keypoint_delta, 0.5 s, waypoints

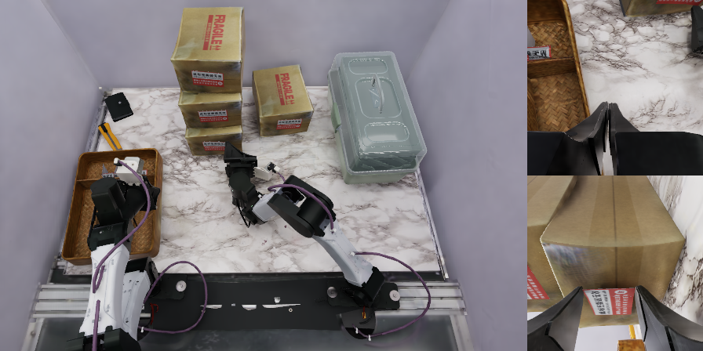R -100 910 562, -2 2 100, 2 100 -2, 52. L -311 858 395, 20 48 86, 97 -18 -13, 0. Camera 982, 1 89 46, 100 -1 0

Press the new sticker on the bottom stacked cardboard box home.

R500500500500505500500494500 L536518552501462516501459518
